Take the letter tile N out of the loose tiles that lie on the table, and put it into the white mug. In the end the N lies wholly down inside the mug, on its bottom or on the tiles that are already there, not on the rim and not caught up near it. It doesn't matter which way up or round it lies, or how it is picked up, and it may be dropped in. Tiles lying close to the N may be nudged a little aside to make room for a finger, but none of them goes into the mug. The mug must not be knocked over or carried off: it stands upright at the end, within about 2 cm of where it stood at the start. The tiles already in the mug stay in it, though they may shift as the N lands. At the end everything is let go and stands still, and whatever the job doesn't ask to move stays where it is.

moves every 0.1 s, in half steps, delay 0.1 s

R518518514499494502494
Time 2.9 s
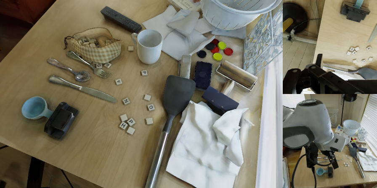C563 R441564278522597495512502599088e320458307

R537538525500488504494
R572570547499476508485
R600596562499468513490
R623612571499462514481
R634622574499460514489
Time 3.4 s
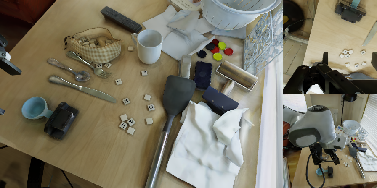C563 R448572285519598497501503600071e331458306

R641626572499460514481
R642626570501460515490
R641628568501460515481
R639630567501458515490
R629640561501458515485
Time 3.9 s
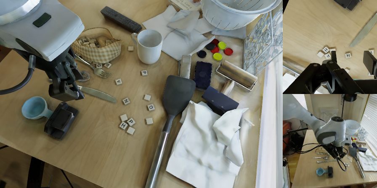C563 R468594300510600499476503597044e363465309

R619648559501458515493
R596640546501464515495
R577626534501470513500
R554596521501480509500
R539570511502488507500
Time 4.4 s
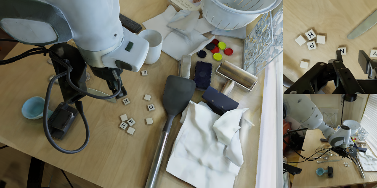C563 R484619309503600500455501589033e388482311

R528540506500492504500
R520522504
R514508501
R510500502
R506498500
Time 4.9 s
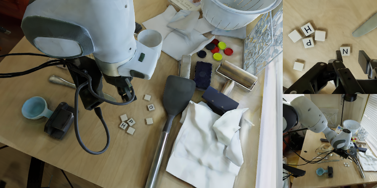C563 R488627310501600500452501588033e394489312

R504498501
hold
hold
hold
hold
hold
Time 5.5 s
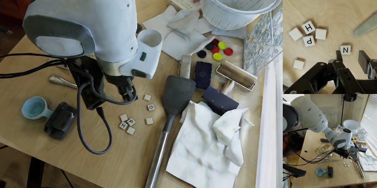C563 R488626311501600500451500587033e394489312

hold
hold
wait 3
R502506501
R502514501
R504528501
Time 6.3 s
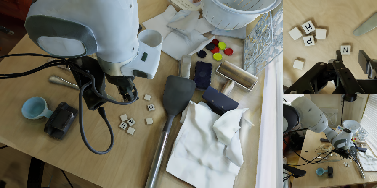C563 R488627311500600500451500587033e395490312

R504540501
R506540500
R508536501
R511528500
R513520501
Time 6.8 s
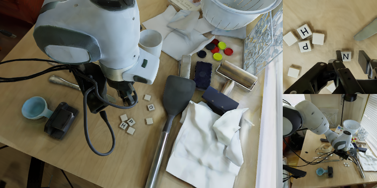C563 R487632311498600500451499587033e397493312

R513514501502500494500
R513510501502500494500
R511506500502500494500
R511504498502500494500
R510504497500500494500
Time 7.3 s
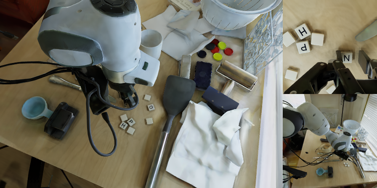C563 R488635311497600500450499587033e398494312

R510502497500500494500
R507502498
hold
hold
hold
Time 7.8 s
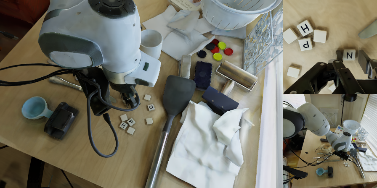C563 R489635311500600500450500587033e398495312

R496500500
R496500500
R496500500
R496500500
R496498500
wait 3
R498498499500500500466
R498498499500500500466
R498498499500500500469
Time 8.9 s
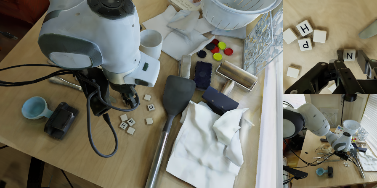C563 R489635311500600500450500587025e398495312

R496500500500500500480
R496500500500500500483
R496500500500500500483
R496500500501500503483
hold
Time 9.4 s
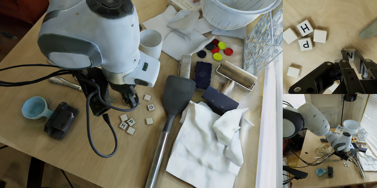C563 R489635311501600500450500587017e398494312

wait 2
R499474504
R500450506
R505406515
R510368523
R519352546
R523352567
R536380595
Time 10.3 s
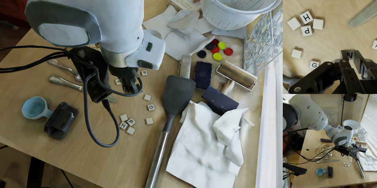C563 R491619315500600502449498586017e393488313

R548410615
R560450628496504500490
R569478632494506500490
R573502623494506500490
R576518613494506500490
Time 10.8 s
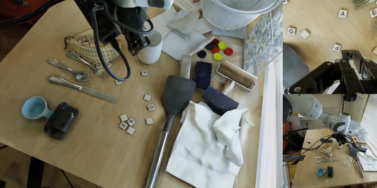C563 R496603338500600504448497586017e390485319

R572524586493506502490
R565522564491506501490
R556518539492504499490
R547512523492504499490
R538508508492504499490
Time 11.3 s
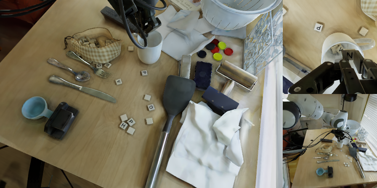C563 R503605354499600504449496586017e396493325

R530504501492506499490
R527504497492506499490
R522504498492506499490
R520504497492504499490
R520506497492504499490
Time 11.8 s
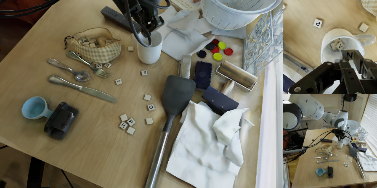C563 R504606355499600504449496586017e397495326

R520504499492504499490
R519500501494502498490
R514496501
R509494499
R503496497
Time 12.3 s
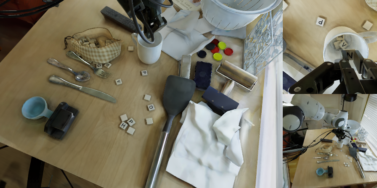C563 R507607355500600501450499587017e398498327

R500496496
R497498497
R496500499
R496500500
R496500500
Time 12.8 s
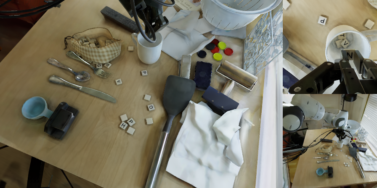C563 R508606354500600500450500587017e398498327

R496500500
R496500500
R496500500
R496500500
R496500499
R500514500
R503528503
R506536502
R507542503
R511534504501500498514
R516526504501500496513
R519512505502500494513
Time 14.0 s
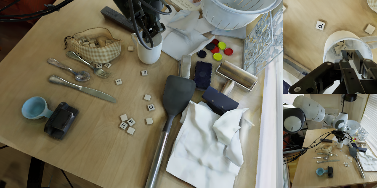C563 R505612354497600500450499587021e399500327

R521502506502500494505
R521478506502500494500
R521458506502500494500
R519428505502500494500
R511402504
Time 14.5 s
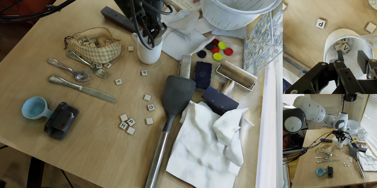C563 R506611354498600500450499587030e400500328

R506392502501500498540
R501394503501500498540
R499418502500500500540
R497444501500500500540
R497472501500500500535
